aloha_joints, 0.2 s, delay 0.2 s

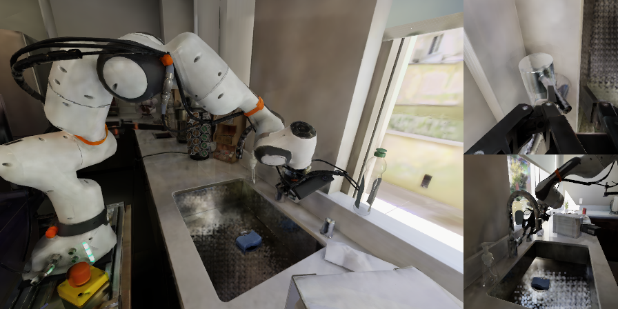R joints -47 34 33 -105 20 148 -126, 705 -136 110, 39 36 -85, -92 11 -38, 32. Camera 179 -613 490, 43 84 -33, 89 -44 5
[-0.812, 0.598, 0.584, -1.824, 0.356, 2.585, -2.195, 0.37]

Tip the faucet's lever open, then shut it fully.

[-0.815, 0.591, 0.588, -1.833, 0.364, 2.589, -2.199, 0.37]
